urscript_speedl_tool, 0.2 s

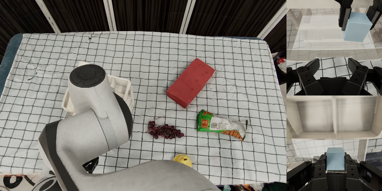R -165 650 125, -16 97 -16, 95 11 -29, 30. L -218 709 81, 18 73 66, 96 0 -26, 62. Camera 849, -1 93 38, 100 1 0

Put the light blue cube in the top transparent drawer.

speedl(in_tool([0.001, 0.000, -0.001, 0.00, 0.00, 0.00]), a=5) # right
rq_move(255) # right
speedl(in_tool([0.000, 0.000, 0.000, 0.00, 0.00, 0.00]), a=5) # left
rq_move(69) # left
